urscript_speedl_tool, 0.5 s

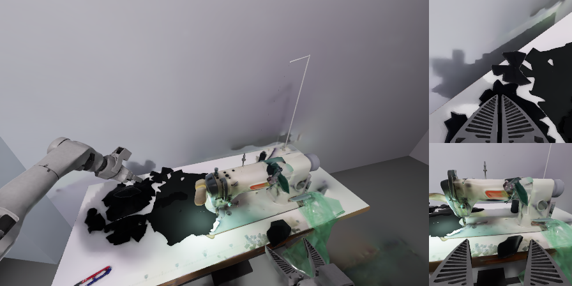R 224 562 278, -17 35 92, 98 0 18, 118. L -374 618 620, 21 84 50, 92 0 -39, 5. Base. Camera 667, 0 54 84, 100 0 0

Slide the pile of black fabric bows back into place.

speedl(in_tool([0.000, 0.000, 0.000, 0.00, 0.00, 0.00]), a=5) # right
rq_move(0) # right
speedl(in_tool([0.000, -0.001, 0.004, 0.00, 0.01, 0.00]), a=5) # left
rq_move(242) # left
set_base([0.000, 0.000, 0.000])
